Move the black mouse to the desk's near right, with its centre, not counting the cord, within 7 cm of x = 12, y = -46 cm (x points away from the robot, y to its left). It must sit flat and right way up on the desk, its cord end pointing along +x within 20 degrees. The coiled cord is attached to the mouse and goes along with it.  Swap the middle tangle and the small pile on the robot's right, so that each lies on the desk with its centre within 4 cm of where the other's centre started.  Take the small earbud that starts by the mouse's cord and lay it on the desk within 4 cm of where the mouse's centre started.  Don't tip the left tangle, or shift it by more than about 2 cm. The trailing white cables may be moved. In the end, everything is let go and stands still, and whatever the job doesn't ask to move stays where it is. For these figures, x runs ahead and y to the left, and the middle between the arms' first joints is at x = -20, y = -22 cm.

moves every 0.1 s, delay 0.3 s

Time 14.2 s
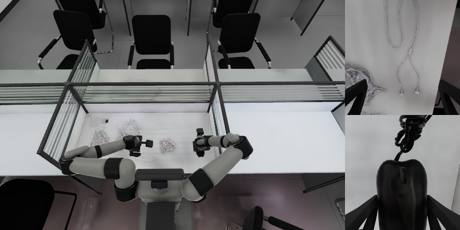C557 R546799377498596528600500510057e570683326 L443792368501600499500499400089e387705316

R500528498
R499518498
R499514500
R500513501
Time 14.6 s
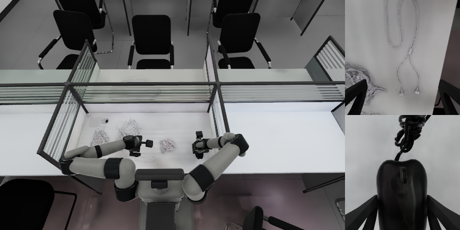C557 R546810377498596528600500509057e569689332 L443792368501600499500499400089e387705316

R500513501e503513504
R499512499e503512503
R499509501
R501507503
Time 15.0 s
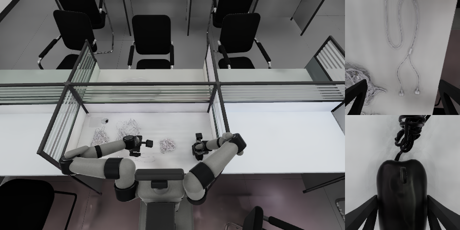C557 R547816377498596527600499509057e569694334 L443792368501600499500499400089e387705316

R500505504
R499505503
R498506502
R499506503
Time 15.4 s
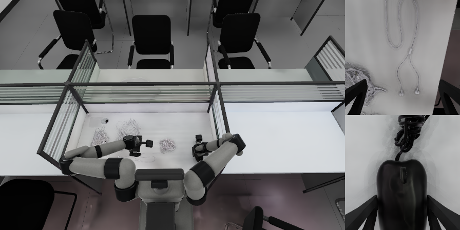C557 R547819376498596527600499509057e569697335 L443792368501600499500499400089e387705316

R499504503
R498501503500499501523
R498500503500499501523
R499500502500499500516
